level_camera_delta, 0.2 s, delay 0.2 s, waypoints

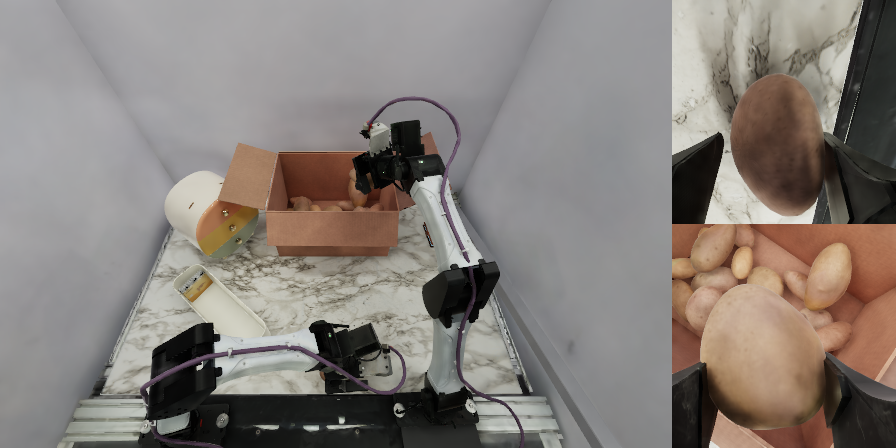R 89 544 593, -47 56 68, 82 -1 58, 68. L 4 819 156, 27 96 0, 4 -1 -100, 71. Camera 851, 0 78 62, 100 0 0

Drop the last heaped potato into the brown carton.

R492530534504506501465 L499503499498497499449
